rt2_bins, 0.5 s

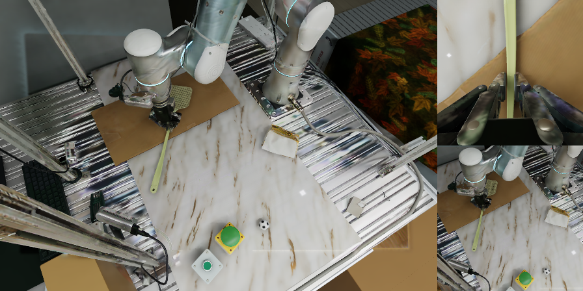R 524 -40 26, 0 0 -100, 81 -59 0, 10. Camera 613 514 895, -24 -40 -89, -88 47 2

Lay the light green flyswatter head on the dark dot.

0 128 128 140 129 127 128 38
